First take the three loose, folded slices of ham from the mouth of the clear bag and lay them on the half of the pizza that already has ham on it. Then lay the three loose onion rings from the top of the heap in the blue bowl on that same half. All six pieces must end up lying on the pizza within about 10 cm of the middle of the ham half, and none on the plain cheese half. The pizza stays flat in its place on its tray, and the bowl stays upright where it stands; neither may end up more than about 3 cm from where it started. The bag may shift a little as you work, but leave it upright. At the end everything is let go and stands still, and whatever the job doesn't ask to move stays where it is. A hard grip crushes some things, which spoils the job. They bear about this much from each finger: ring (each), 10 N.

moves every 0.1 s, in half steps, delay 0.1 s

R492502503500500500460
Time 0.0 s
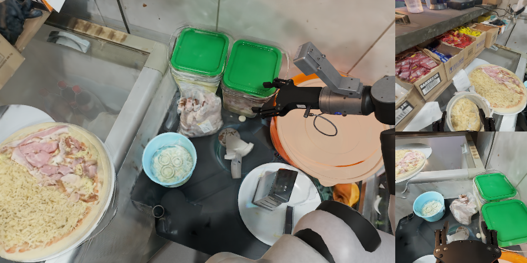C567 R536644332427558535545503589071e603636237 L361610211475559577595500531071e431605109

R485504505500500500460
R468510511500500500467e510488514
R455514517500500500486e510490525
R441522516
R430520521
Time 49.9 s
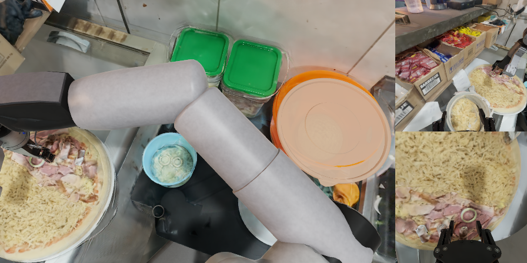C567 R398660300478597505405477523048e493584299 L361610211475559577595500531071e431605109

R614492520510450491500
R628506525511448489500
R628508523511450489500
R627508520511450489500
R626508522511448489500
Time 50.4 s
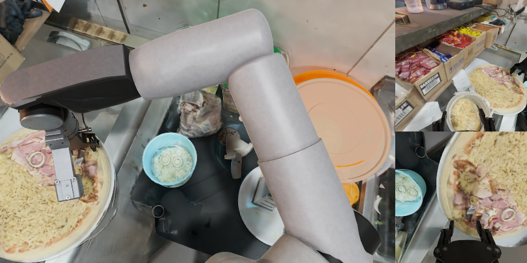C567 R428660304485599506404486476048e515576311 L361610211475559577595500531071e431605109

R624512521509448488500
R625518520508448490500
R607534517507456492500e582494510
R591546513507466494500e566504506
R573560510504482495500
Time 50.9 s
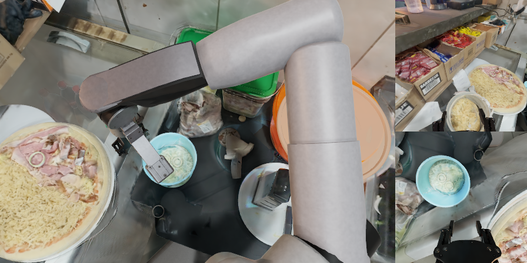C567 R457667309491599509424499435048e537574316 L361610211475559577595500531071e431605109

R560570506
R547580501
R539584500
R530568499
R524550498e518544509
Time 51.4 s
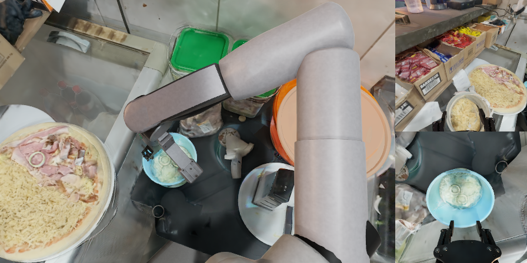C567 R470685311491599510428501431048e544581318 L361610211475559577595500531071e431605109

R511524500e515532506
R504508495
R498498499
hold
hold
R497498501
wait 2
R499500502499492502500
R499500502499486502500
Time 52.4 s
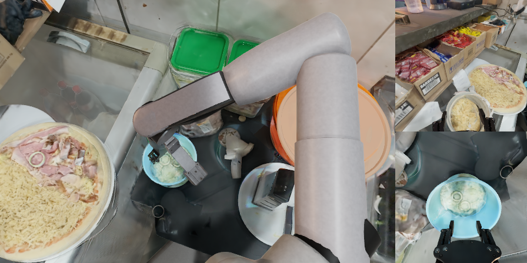C567 R472690311492599509428500430048e546586319 L361610211475559577595500531071e431605109

R500502500500474500500
R498502499502462501500
R497530501500474500500
R495558502500486500500e487542506
R497582501499494497500e478556507
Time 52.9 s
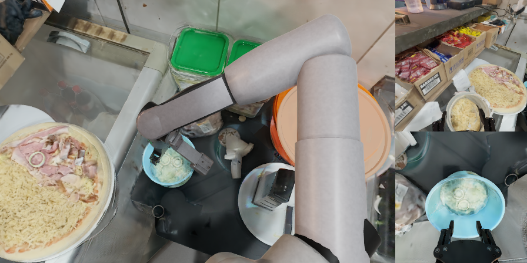C567 R471693312488599508446500416048e546588319 L361610211475559577595500531071e431605109

R495590496
R496572499
R499552497
R498538499
R500532500
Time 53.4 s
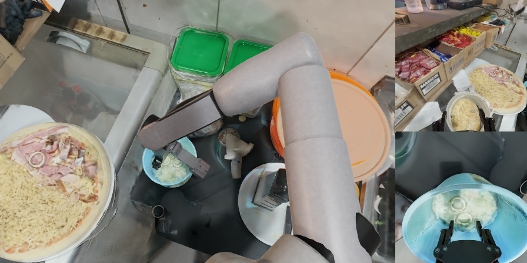C567 R469710312488599507447500415048e541598320 L361610211475559577595500531071e431605109

R501520498500500500495e498518499
R503508499500500500495e503512499
R503504497498500499494
R503502497499500497494
R503502499501500498494
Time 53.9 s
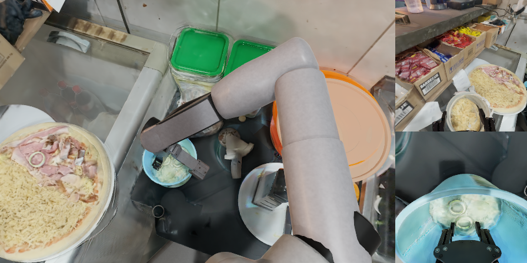C567 R469713312488599507447500415043e540601320 L361610211475559577595500531071e431605109

R503504499500498500494
R503504499500498500494
R503502499498500499495
hold
hold
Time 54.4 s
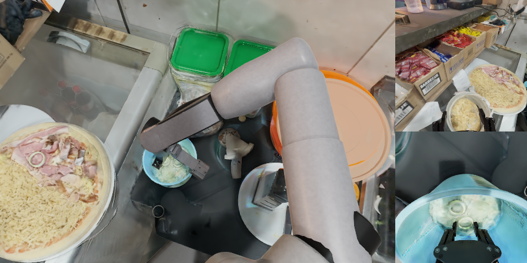C567 R469713312488599507447500415035e540600320 L361610211475559577595500531071e431605109

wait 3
R503478499
R506456496
R503424499
R500400500
R495398502e544472497
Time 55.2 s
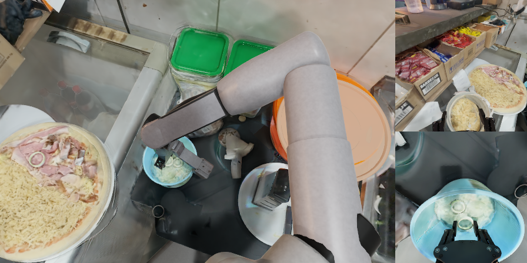C567 R472704310491599505447500415035e544597320 L361610211475559577595500531071e431605109

R494408504504500506500e540482496
R493448502
R490478505
R492492503
R494492504
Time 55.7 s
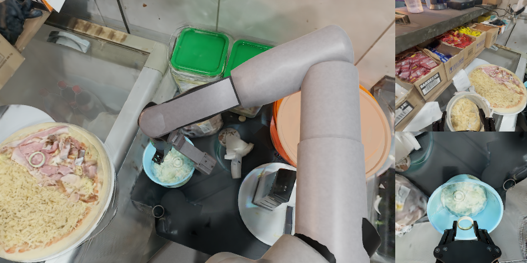C567 R473691310489599506447500415035e550592320 L361610211475559577595500531071e431605109

R494492504
R492492503
R495494502
R497496503
hold
hold
